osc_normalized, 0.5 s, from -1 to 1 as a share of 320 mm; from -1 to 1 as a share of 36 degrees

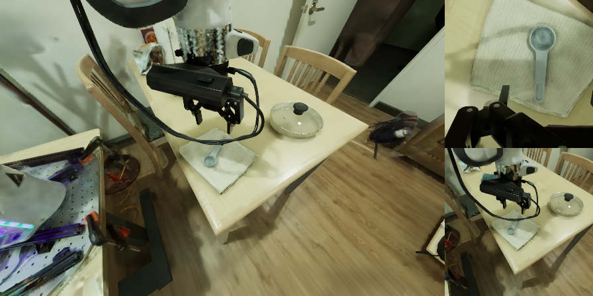R 514 -107 140, 2 -2 -100, -58 81 -3, 87. Camera 391 -364 405, 31 54 -78, 87 -50 0

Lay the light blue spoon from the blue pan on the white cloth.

[0.001, 0.000, -0.002, -0.002, -0.001, 0.001, -0.99]
